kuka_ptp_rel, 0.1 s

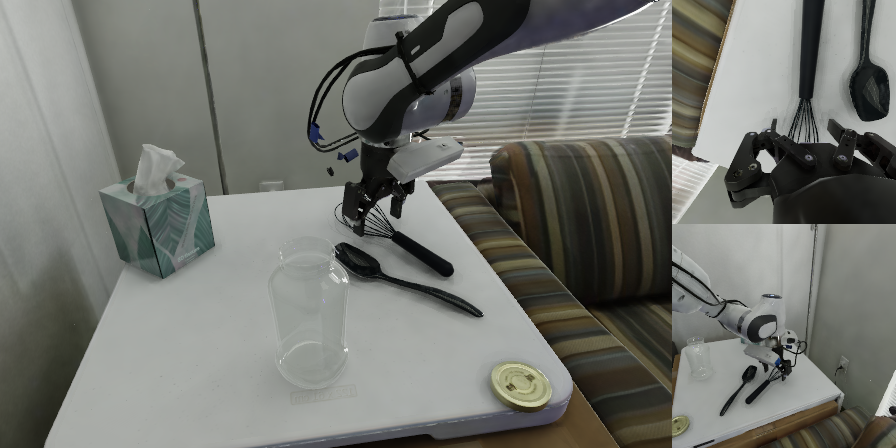R joints 4 73 -12 -56 15 132 -7, 783 -47 24, 8 -2 -100, 4 100 -2, 87. Camera 316 465 432, 65 -57 -51, -67 -74 -1

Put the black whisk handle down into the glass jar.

PTP_REL {A1 0.01, A2 -0.05, A3 -0.01, A4 -0.09, A5 0.02, A6 0.04, A7 -0.02}
GRIP(87.6)
